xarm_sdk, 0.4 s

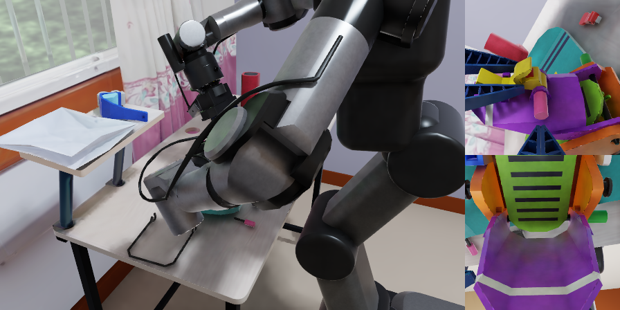R 287 -3 141, -52 12 -85, -22 -97 0, 27. L 288 71 119, 5 -98 -21, -54 15 -83, 0. Camera -64 816 601, 35 -79 -50, -91 -41 0
right.set_servo_cartesian([286.5, -2.9, 140.7, 179.9, 32.3, -12.9])
right.set_gripper_position(228)
left.set_servo_cartesian([287.7, 71.4, 118.8, -104.2, -31.5, -169.4])
left.set_gripper_position(0)

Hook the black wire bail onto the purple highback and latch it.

right.set_servo_cartesian([308.7, -21.7, 194.5, 188.1, 25.8, -10.6])
right.set_gripper_position(222)
left.set_servo_cartesian([288.4, 115.3, 117.7, -117.4, -11.0, -171.8])
left.set_gripper_position(160)
